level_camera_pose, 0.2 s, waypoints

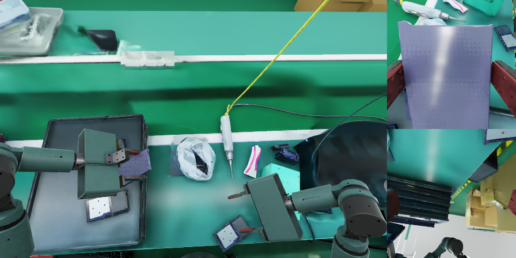R 152 599 12, -69 71 -13, 31 12 -94, 85. L -131 523 131, 71 69 14, 26 -8 -96, 65. Camera 759, 3 91 42, 100 -4 0
R538650253431571487531512406085 L467631283571569514526492404065

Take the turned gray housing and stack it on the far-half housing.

R540656249451587490538511408086 L455634290551585512533494406024
